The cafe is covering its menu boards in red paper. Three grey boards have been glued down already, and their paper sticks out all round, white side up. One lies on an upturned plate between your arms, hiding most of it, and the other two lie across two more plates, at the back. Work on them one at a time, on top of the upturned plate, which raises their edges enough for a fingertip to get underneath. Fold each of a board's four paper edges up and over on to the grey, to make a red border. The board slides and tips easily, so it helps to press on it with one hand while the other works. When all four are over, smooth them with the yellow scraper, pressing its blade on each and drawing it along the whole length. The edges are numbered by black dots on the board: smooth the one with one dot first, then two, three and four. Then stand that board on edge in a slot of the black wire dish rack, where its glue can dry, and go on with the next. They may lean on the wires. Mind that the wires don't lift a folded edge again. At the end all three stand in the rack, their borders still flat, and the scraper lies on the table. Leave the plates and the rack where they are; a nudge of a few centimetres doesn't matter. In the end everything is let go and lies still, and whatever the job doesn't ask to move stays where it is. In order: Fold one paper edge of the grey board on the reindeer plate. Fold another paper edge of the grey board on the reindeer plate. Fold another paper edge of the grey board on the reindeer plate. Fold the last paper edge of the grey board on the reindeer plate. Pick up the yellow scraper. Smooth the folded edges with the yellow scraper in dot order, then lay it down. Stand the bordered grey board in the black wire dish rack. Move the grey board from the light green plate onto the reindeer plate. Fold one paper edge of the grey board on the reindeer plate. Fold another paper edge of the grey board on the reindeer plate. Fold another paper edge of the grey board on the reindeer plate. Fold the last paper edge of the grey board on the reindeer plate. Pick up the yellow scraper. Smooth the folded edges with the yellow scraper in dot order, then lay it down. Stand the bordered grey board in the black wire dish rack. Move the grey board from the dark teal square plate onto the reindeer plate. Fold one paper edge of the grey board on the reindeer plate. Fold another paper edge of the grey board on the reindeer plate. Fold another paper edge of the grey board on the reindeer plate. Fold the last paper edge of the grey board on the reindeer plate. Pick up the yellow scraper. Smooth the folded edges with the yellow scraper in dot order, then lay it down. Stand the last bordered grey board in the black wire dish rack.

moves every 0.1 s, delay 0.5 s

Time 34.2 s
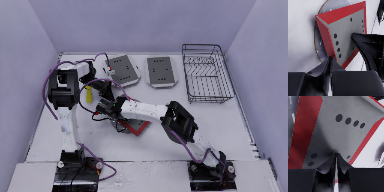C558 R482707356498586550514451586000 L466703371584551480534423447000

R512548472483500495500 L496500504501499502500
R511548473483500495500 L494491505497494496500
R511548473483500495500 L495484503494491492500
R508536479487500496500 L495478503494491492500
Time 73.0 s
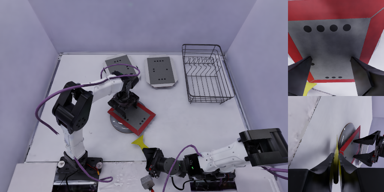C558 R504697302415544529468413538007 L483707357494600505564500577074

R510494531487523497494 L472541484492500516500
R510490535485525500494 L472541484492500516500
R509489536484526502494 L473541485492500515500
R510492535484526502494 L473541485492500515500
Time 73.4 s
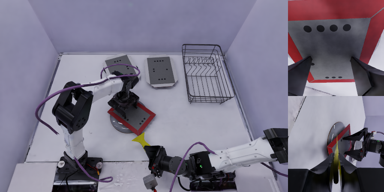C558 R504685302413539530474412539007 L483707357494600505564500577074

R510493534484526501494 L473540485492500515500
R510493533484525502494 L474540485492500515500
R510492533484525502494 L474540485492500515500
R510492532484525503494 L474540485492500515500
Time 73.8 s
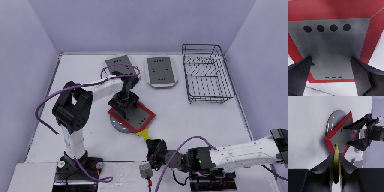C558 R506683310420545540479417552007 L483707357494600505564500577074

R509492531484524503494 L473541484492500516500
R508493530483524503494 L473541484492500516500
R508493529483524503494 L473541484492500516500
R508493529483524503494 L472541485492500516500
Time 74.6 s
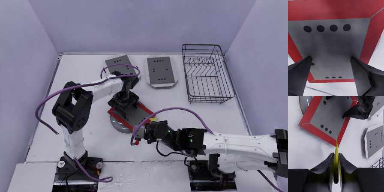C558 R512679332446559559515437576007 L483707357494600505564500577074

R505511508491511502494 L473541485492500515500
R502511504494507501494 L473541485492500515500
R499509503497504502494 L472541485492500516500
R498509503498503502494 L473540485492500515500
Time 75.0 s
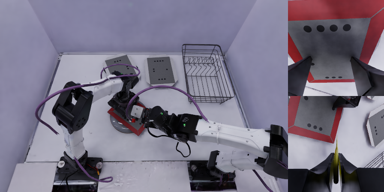C558 R514677342458567561534449579007 L483707357494600505564500577074

R499510503499503502494 L473540485492500515500
R499512504499503501494 L473541484492500516500
R499513504 L474540484492500515500
R498512505 L474540485492500515500
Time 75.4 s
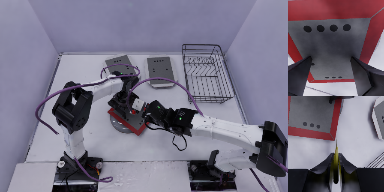C558 R515681343462571560539454580007 L483707357494600505564500577074

R498510504500502502494 L473541485492500515500
R498506505500502502494 L473540485492500515500
R498503505500502502494 L473541484492500516500
R498501505500502502494 L474540485492500515500
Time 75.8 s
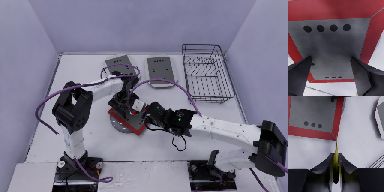C558 R515684343463572559539454580007 L483707357494600505564500577074

R499502504500502502494 L474540485492500515500
R499502504 L473541484492500515500
R499502503 L473541484492500516500
R500502502 L473541484492500515500
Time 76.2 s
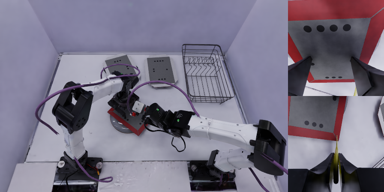C558 R515686343462572559539455580007 L483707357494600505564500577074

L474540485492500515500
L473541485492500515500
L474540485492500515500
L473541484492500515500
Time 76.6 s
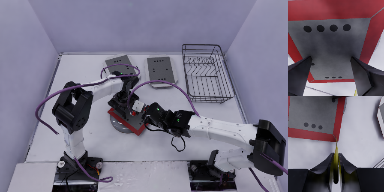C558 R515686344462571560541455579007 L483707357494600505564500577074

R501505500499499499494 L472541482492501515500
R502510500499498499494 L471542479492501514500
R504515497497498497494 L471542479492501514500
R506517494496497496494 L471542479491501515500
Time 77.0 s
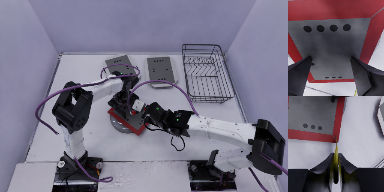C558 R515687344462571560541455579007 L483707357494600505564500577074

R503517488493496496494 L476541486493500513500
R501520483491495497494 L480541491495500512500
R495519475491495497494 L480541491495500512500
R488519467491495497494 L479541490495500512500
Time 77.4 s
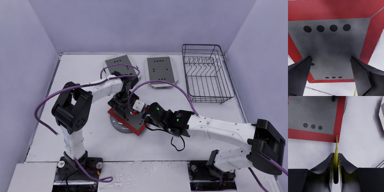C558 R515688344462571559542456580007 L483707357494600506564499577074

R482518459491496497494 L479541490495500512500
R476518453491496497494 L479541490495500512500
R474516451490497498494 L479541491495500512500
R475516451489498498494 L479541491495500512500
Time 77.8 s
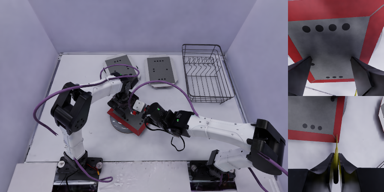C558 R515688344462571560542456579007 L483707357494600506564499577074

R476516451489499498494 L480541491495500512500
R477516451489499498494 L480541491495500512500
R477515450489499498494 L480541491495500512500
R478515450489499498494 L480541492495499512500
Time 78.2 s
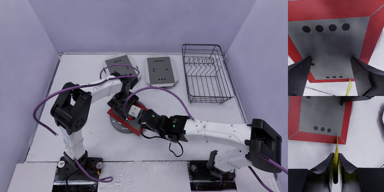C558 R509688337460569560540454579007 L483707357494600506564499577074

R477515450489500499494 L480541492495499512500
R477515450489500499494 L480541492495499512500
R482511458492501499494 L478542488494500513500
R486508466494501498494 L476542485493500514500
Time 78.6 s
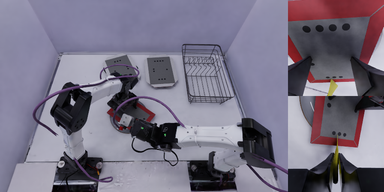C558 R502688329460569560539454580007 L483707357494600506564499577074

R492502475495501498494 L482532490494500510500
R495497481496501498494 L489520495496499507500
R498492485498500498494 L495511498497499504500
R499486489500500498494 L500502500498500502500
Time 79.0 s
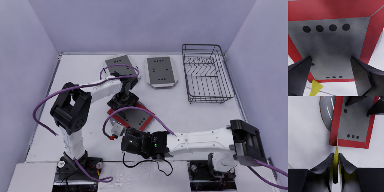C558 R493688318460569560540455580007 L483707357494600506564499577074

R502469497 L500483501
R505455503 L500465501
R509459508499500501494 L497464501500500501500
R514467510498500503494 L492472498501500500500
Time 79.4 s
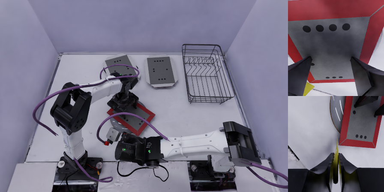C558 R491689313461571558541457580007 L483707357494600506564499577074

R517476513497501503494 L488483494502500500500
R516482511497500502494 L488488495
R514489507497499500494 L488494496
R514494505497498500494 L488497497501499501500
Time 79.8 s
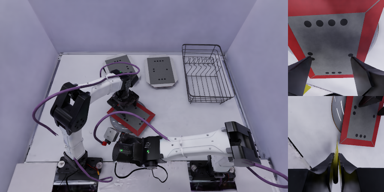C558 R489682313460571558542458581007 L484700358494600506564499577074

R513493504498498500494 L488498498
R513491505498498501494 L489497498502500501500
R509489504499498502494 L490497500
R507491502 L492499500
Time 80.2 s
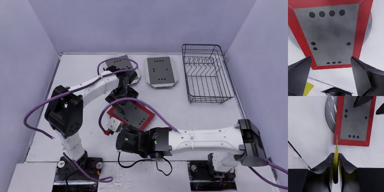C558 R492676317457571556547465581007 L482695357496600508565496576074

R505492500 L493501501
R503493499 L494503501
R503493500 L494503501
R503493500 L494503501
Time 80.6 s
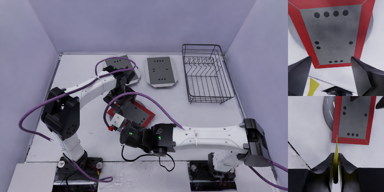C558 R495676319457573554548468582007 L481693356497600509565495576074

R502495500 L495502501
R502498500 L497501502
hold
hold
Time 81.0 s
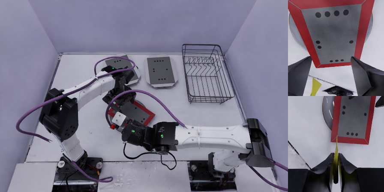C558 R495675319456573553548469582007 L480693356496599510565495576074

hold
hold
hold
hold
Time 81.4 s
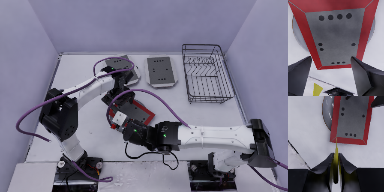C558 R495674319455572553547468583007 L479694356495599509565496576074

R508499513496501503494 L492499497506500499500
R514496526492503508494 L483498495512501498500
R518494533490504510494 L478496495515502498500
R513490536490503514494 L484492503519503498500
R504489534489501516494 L492493510520504500500
R500493535489500516494 L496498510519504503500
R496495538489500516494 L499499509518505505500
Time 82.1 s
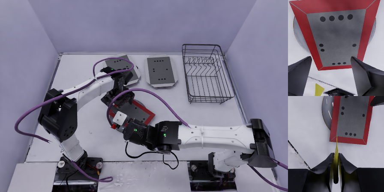C558 R498675322456574552548471583007 L476695353494599511565495576074

R492495538489499516494 L503498509518506507500
R488495540489498516494 L505497509518506508500
R484495528492497513494 L505497510514504506500
R478490531494497515494 L504497510513502508500
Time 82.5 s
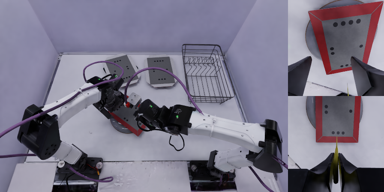C558 R505673334454574549558483580007 L470692351496596526566483573074

R475487533494498516494 L504497509513502509500
R473486543492499518494 L504498507515502511500
R473489551491502518494 L505499505515502512500
R471491549490502519494 L504497506516500513500
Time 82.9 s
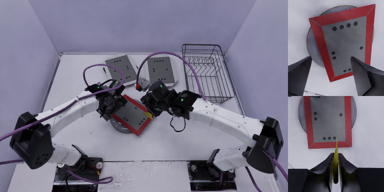C558 R509675349450576542565501576007 L469692351491591542572477566074

R468491541490502518494 L505496508516499512500
R465492539488502519494 L507497509517497514500
R462492539487503520494 L508499509516495517500
R466492532488503519494 L508501508514495515500
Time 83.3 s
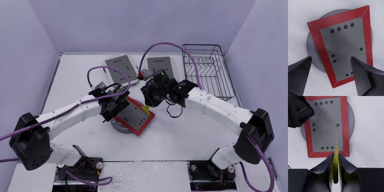C558 R506675360443574537566514574007 L470692351484585551578479559074

R464496528486503519494 L513496510515494517500
R460497524484503520494 L518490513518493517500
R454497520483504522494 L521495513517493517500
R453500515481505523494 L518503511515494516500
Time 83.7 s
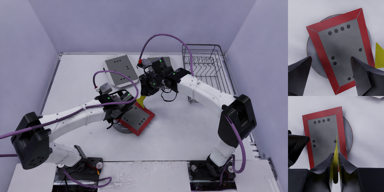C558 R499676372436571531566530568007 L472691351475575562582482555074

R454502503479505523494 L506514508512494511500
R453499497480504524494 L502520506509496507500
R451498488480504524494 L501520505506497505500
R450500481480503524494 L501521504504499506500
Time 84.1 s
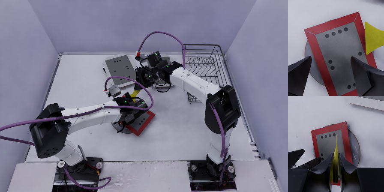C558 R489679379429566524565549559007 L478692353462562568583490555074

R455511476481501520494 L501523504502499507500
R461520477483500517494 L501523503501500508500
R473527486489500513494 L501523502500500508500
R482528493494500510494 L502521501500500506500
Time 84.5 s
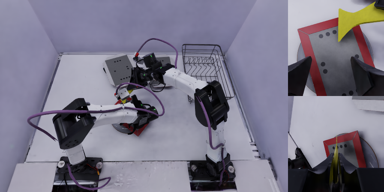C558 R480683380421558518560569541007 L479697354454555570581494558074

R487519498498499508494 L503516501500500505500
R488508499501498507494 L505518496497499501500
R489499498502497507494 L505524491493498499500
R491497497501497506494 L505527487491497498500
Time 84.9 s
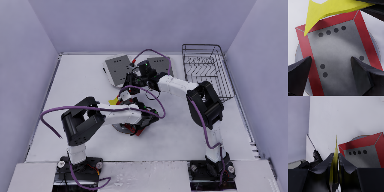C558 R471690373415551512552582525007 L479703354450553568581501559074

R492499495500497504494 L505528487490497498500
R493500494500497504494 L505530485489497497500
R493501494499496503494 L505532483488497497500
R493502494499497503494 L505535481486497497500
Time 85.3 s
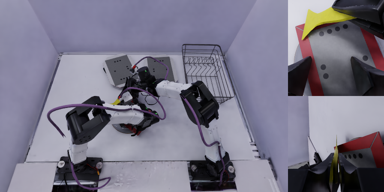C558 R470695374413549512550584523007 L478704355449551569581502558074

R494502495499497502494 L505537479485497496500
R496500497 L504539477484496496500
R498498499 L504541475482496496500
R500497502 L504541475482496496500
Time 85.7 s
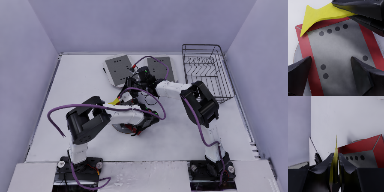C558 R469694374412546513548585524007 L478704355449551569581501559074

R500498502 L504541475482496496500
R501498502 L504541475482496496500
R501498502 L504541475482496496500
R501498502 L504541475482496496500
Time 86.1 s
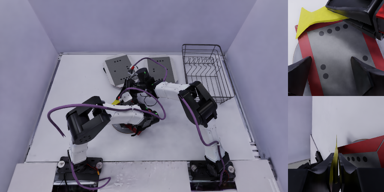C558 R468696372411545509546586524007 L479704355449551569581500559074

R501498502 L504541475482496496500
R500498502 L504541475482496496500
R500498502 L504541475482496496500
R500498502 L504541474482497496500
R500498502 L504541474482497496500
R500498501 L504541474482497496500
L504541475482496496500
L504541475482496496500
L504541475482496496500
L504541475482496496500
L504541475482496496500
L504541475482496496500
L504541474482497496500
R500506501 L502542473482496494500
R500512502499499498494 L500544472481496493500
